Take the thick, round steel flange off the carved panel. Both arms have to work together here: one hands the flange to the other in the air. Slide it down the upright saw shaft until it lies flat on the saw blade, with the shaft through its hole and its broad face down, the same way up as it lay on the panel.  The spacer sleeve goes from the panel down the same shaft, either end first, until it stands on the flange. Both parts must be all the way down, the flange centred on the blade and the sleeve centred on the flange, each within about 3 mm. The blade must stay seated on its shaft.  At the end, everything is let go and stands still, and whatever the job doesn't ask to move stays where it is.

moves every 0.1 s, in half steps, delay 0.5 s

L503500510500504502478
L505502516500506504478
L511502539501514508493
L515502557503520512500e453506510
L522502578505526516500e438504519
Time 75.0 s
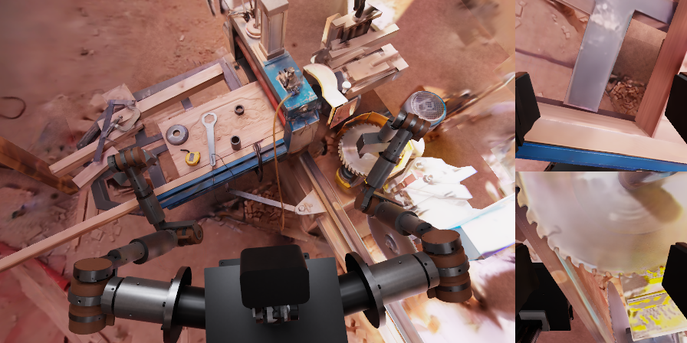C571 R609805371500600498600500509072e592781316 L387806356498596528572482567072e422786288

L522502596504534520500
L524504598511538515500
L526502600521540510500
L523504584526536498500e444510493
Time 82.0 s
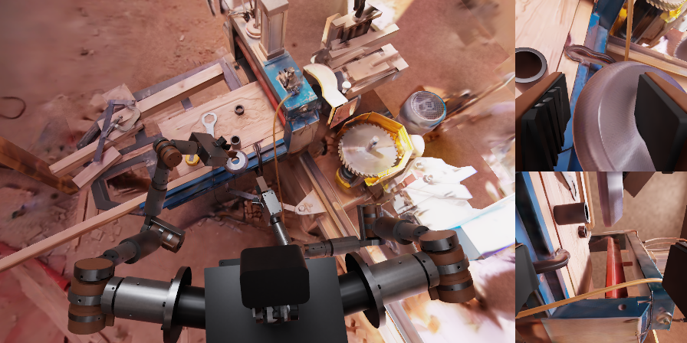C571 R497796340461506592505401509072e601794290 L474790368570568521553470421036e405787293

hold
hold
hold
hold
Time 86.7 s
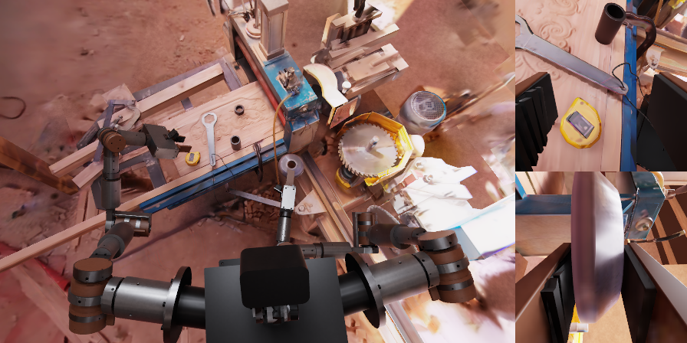C571 R534792349523497597499400497022e595795281 L425789376571568519551470419051e374780296

R598500548500538500490 L486504501
R598500552502536500490
R598500554502536500490
R596500556500536500490
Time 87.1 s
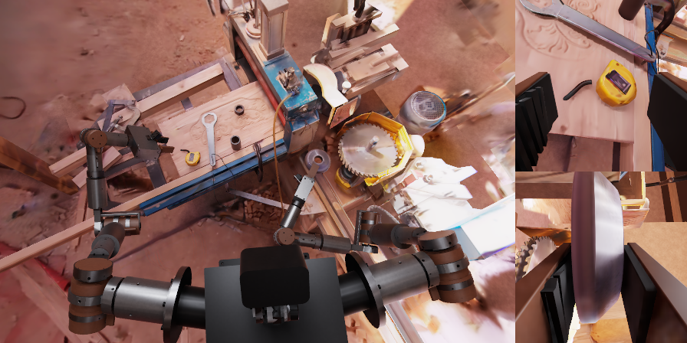C571 R557791356552497585498400498022e595795284 L409795378571568519551469420051e367778294

R594500554500536500490
R594500552500536498490
R579500545500528498490
R563498535502522500490
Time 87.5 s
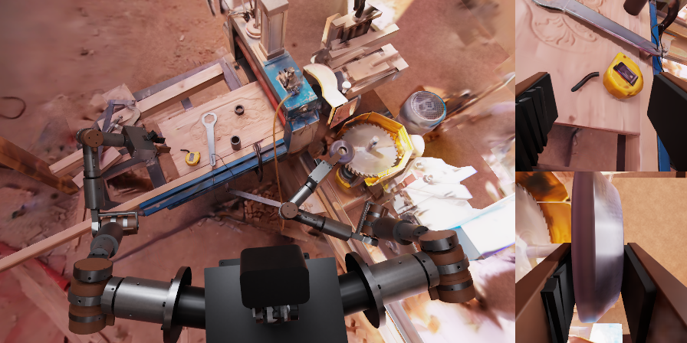C571 R579792367574497567497400498022e597793291 L408795378571568519551469420051e365778294

R540498523502516500490
R525498514500510500490
R511500507
hold
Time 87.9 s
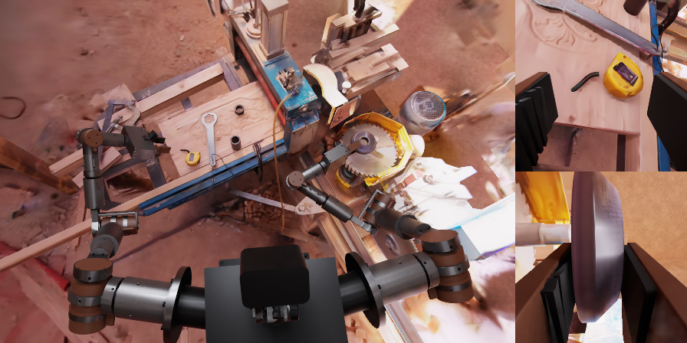C571 R598792378589497546496400499022e597789300 L408795378571568519551469420051e365778294

hold
hold
R510508503
R519514508
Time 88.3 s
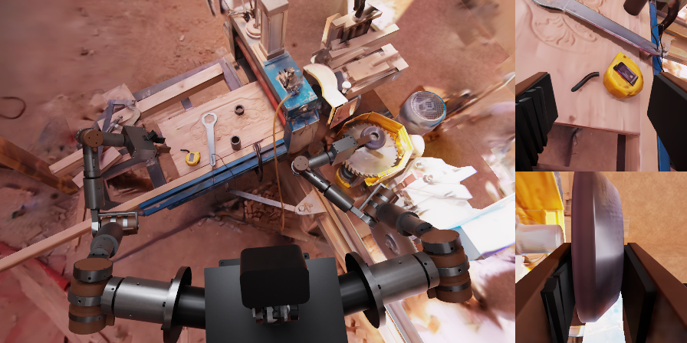C571 R605792381592497538497400499022e597787305 L408795378571568519551469420051e365778294

R523516508
R523516508
R514516505
R504516500
R500516498
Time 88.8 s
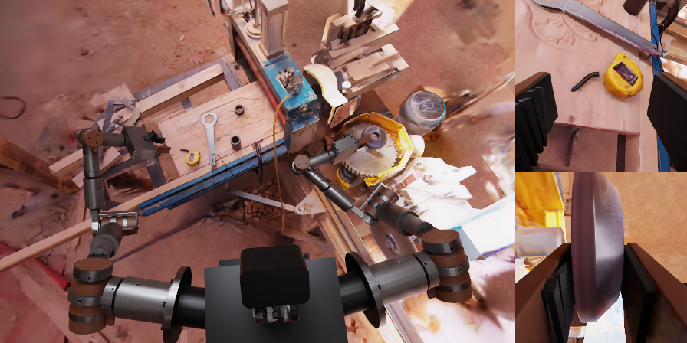C571 R606793382592497539497400499022e598787305 L408795378571568519551469420051e365778294

R500516500
R502520500498500504490
R502522500497500508490
R502522500497500508490
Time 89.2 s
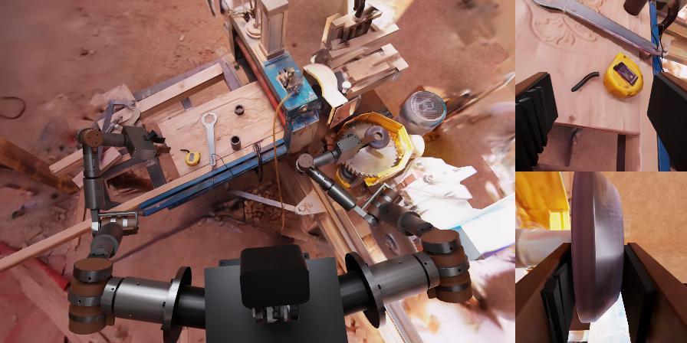C571 R610797384592496539496400499022e599788305 L408795378571568519551469420051e365778294

R500524500495500510490
R500524500495500510490
R502522500495500508490
R502520498497500508490
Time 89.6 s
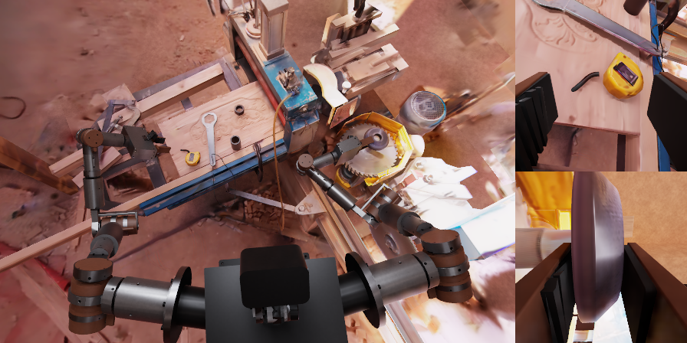C571 R610800384592498539498400500022e599788305 L408795378571568519551469420051e365778294

R502516498498500506490
R502508500
hold
hold
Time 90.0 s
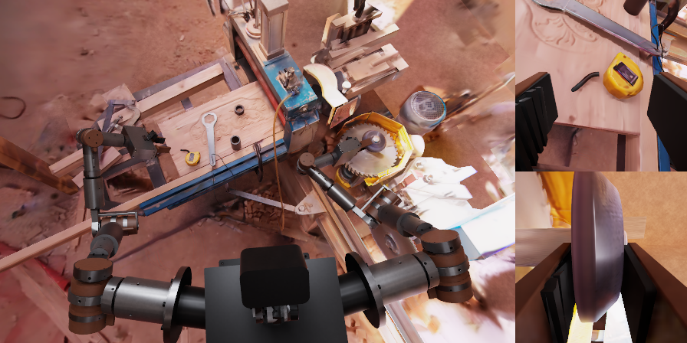C571 R610806384592507539506400504022e598788304 L408795378571568519551469420051e365778294

hold
R498500500500500502514
R498500498500500504505
R500506500495500510500
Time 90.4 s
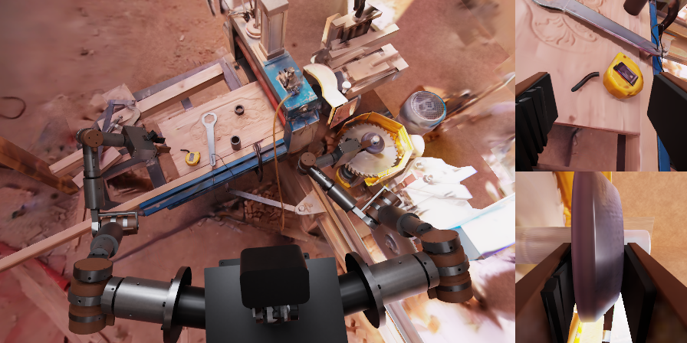C571 R610808383592510539509401505022e598789303 L408795378571568519551469420051e365778294

R500512500493500513495
R498514498492500521500
R496520498490500527500
R496522498490500525500
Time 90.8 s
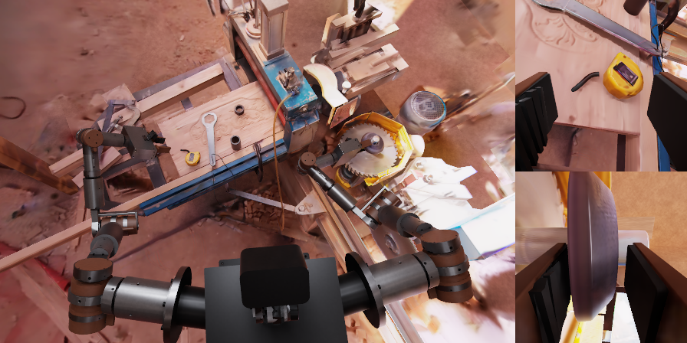C571 R609808384591512539511401505032e598789303 L408795378571568519551469420051e365778294

R496520498490500521500
R494522498493500517500
R492522497495500514500
R494522496495500512500
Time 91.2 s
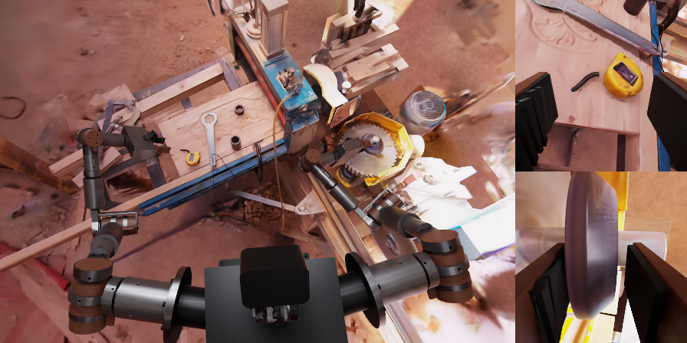C571 R609811383589527537525404511028e600789302 L408795378571568519551469420051e365778294

R494520496497500510500
R494516498497500508500
R496514498498500506500
R492508497500500504507
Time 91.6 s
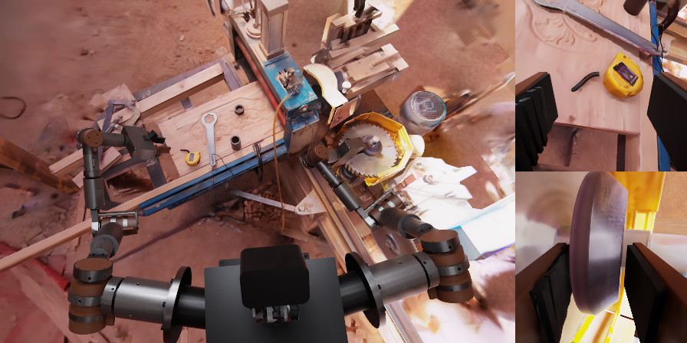C571 R608816383584541535537409517028e600790302 L408795378571568519551469420051e365778294

R488502497500500502507
R484498495
R483494493
R475490490
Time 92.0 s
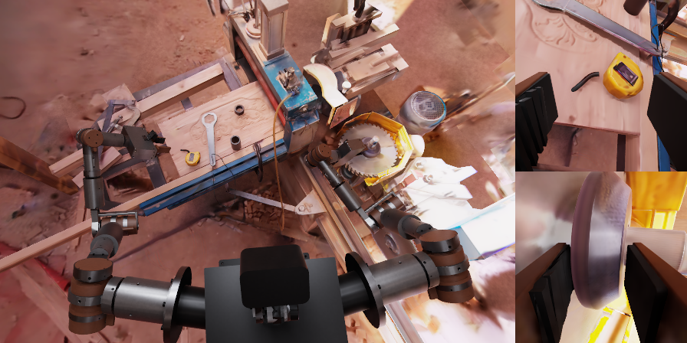C571 R608819383582546534542411518028e600790301 L408795378571568519551469420051e365778294

R467486487
R469484489
R475484492
R486492495
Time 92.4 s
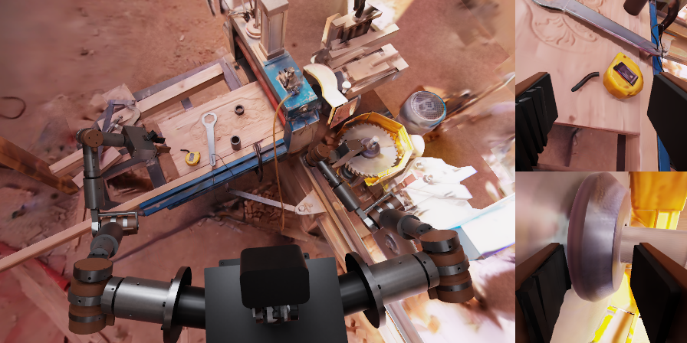C571 R606819382582546534542411518035e598790301 L408795378571568519551469420051e365778294

R494498500
R498500500
hold
hold
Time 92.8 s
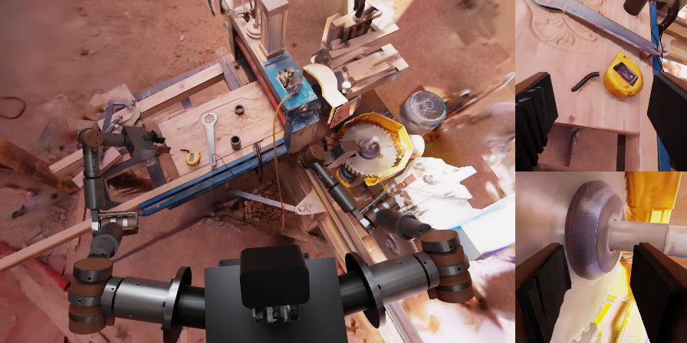C571 R600816380582546534542411517035e595789301 L408795378571568519551469420051e365778294

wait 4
R492496497
R484490495
R469482487
R455472482
R434470472503496506500
R419470463507492511500
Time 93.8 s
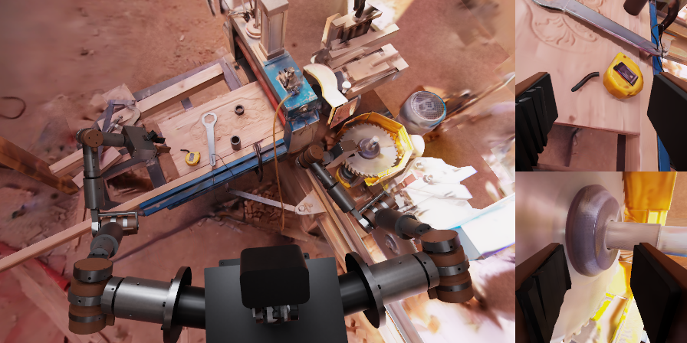C571 R599815379582546534543411518035e593789301 L408795378571568519551469420051e365778294

R409478456511488517500
R406484452512486521500
R406488448514484523537
R408488450514484525537
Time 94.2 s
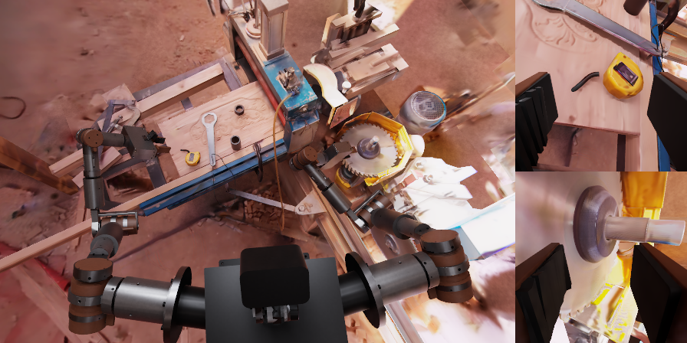C571 R589810375581547536544412517035e588788299 L408795378571568519551469420051e365778294

R408490448514484525516e487504469
R406492448516484523500e490502475
R404490452516482525500
R403490454514482527500
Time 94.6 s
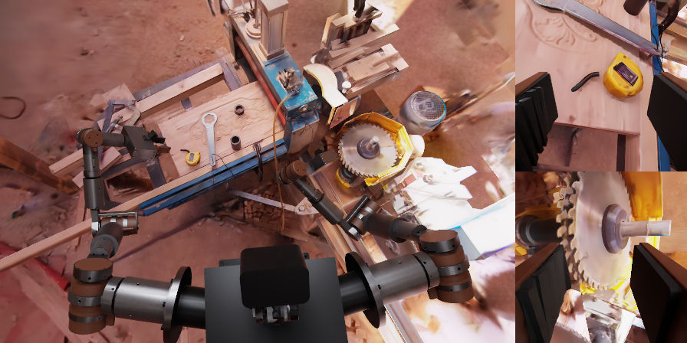C571 R569805365569554548555418514056e582789292 L408795378571568519551469420051e365778294

R403492462514480529500
R400490468513480531500e496498498
R397488481509480533500e497494514
R394484499511478535500
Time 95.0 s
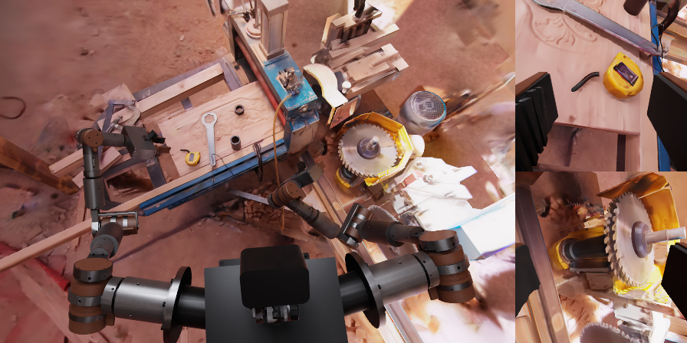C571 R549803354551559563568428512072e578790285 L408795378571568519551469420051e365778294

R400484518507478537500
R403484534503478538500
R417486553501480536500e514492553
R424486568499480534500e520488570
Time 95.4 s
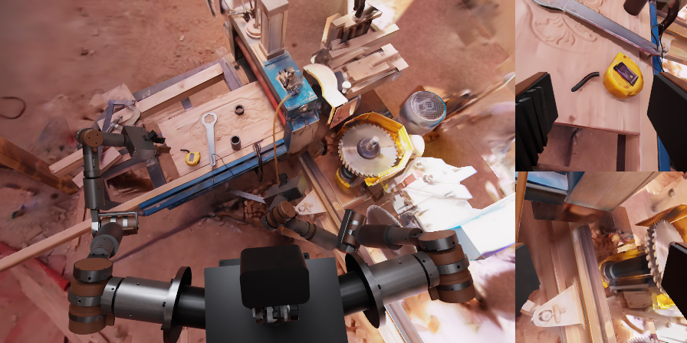C571 R529802348529562573580443517072e576790280 L408795378571568519551469420051e365778294

R431484581497482532500
R429488578495480532500
R437496577496480528500
R438504575496480526500e521480560
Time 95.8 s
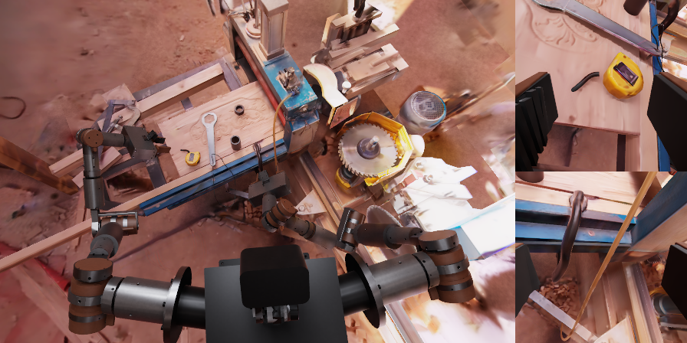C571 R503798353493563578590471532072e576788285 L408795378571568519551469420051e365778294

R455514562499484514500e519480558
R470522550500486504500
R481518533500490500500
R490510521500494500500
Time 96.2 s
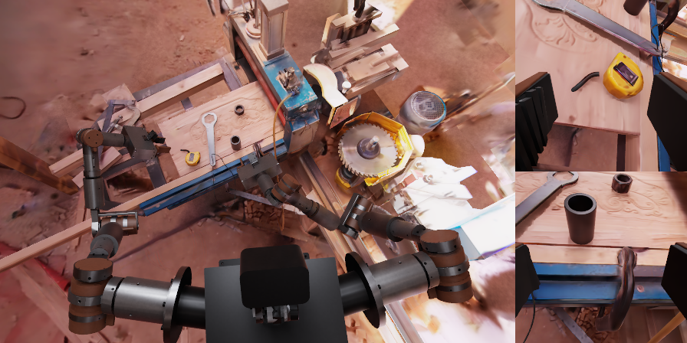C571 R487796370465560572588494547072e579785297 L408795378571568519551469420051e365778294

R495506510
hold
hold
hold
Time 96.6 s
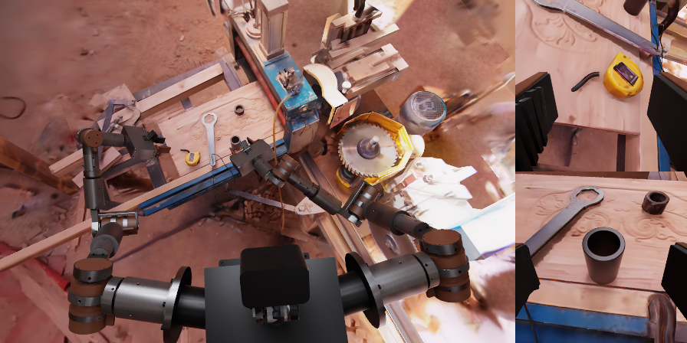C571 R479799381454558568583500556072e582782306 L408795378571568519551469420051e365778294

R498504504
R497508508
R493516515
R486524523
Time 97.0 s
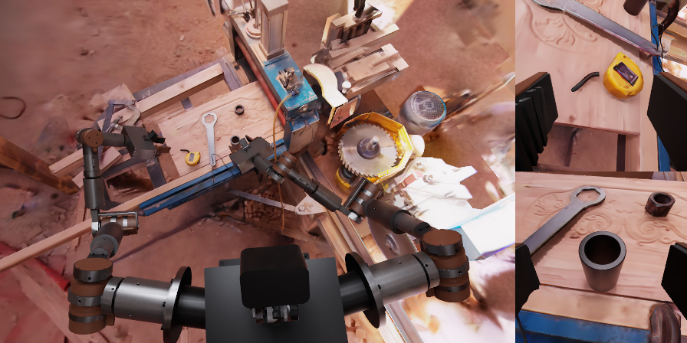C571 R478800382453558567582500557072e582781307 L408795378571568519551469420051e365778294

R482532529
R479536532
R482534529
R484530523
R489518515500500500493e495484518
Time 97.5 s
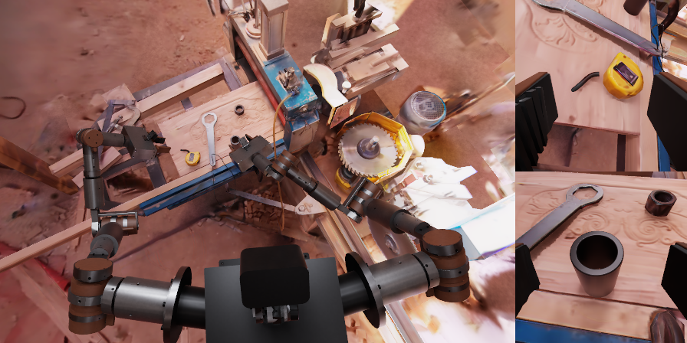C571 R477804386453558567582500557072e581780308 L408795378571568519551469420051e365778294

R493510509500500500493e501486518
R499504508502500500486
R500500502500500500486
R500500500500500500486
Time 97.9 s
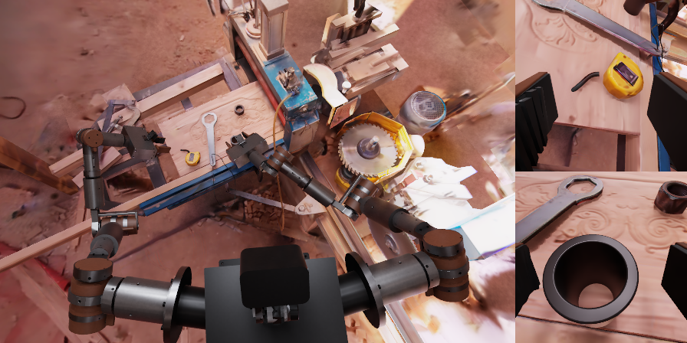C571 R473811392453558567582500557072e578778310 L408795378571568519551469420051e365778294

R500500500500500500486
R500500498500500500486
R500500500500500500486
R500502500500500500493
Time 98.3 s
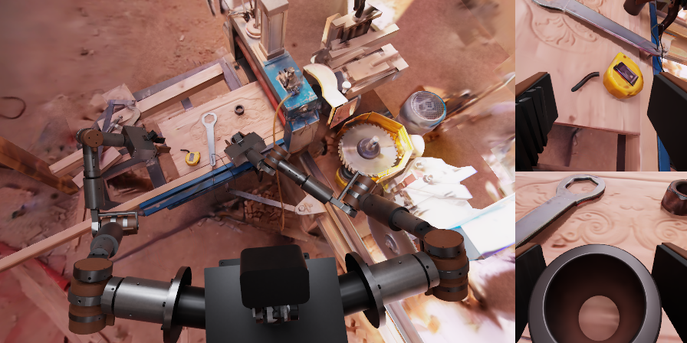C571 R471812393453557567582501557054e577776312 L408795378571568519551469420051e365778294

R500500500500500500493
R500500500500500500493
hold
hold
